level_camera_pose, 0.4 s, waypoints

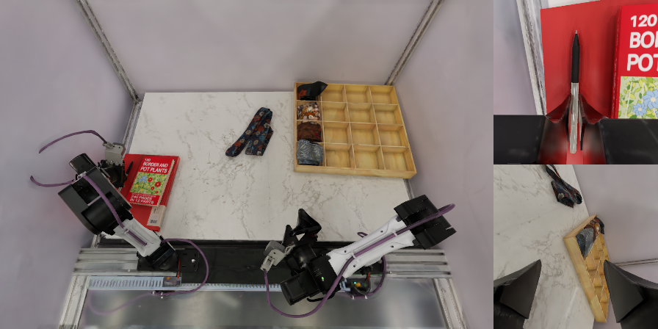R 120 800 254, -41 14 90, 36 -88 31, 83. L -505 924 476, 4 73 68, 98 10 -16, 8. Camera 955, -2 87 49, 100 3 0
R530700314459514590536412531083 L374731369504573568598510484008

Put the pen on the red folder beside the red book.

R530700313458515590535412531084 L374732369506573569598508483000
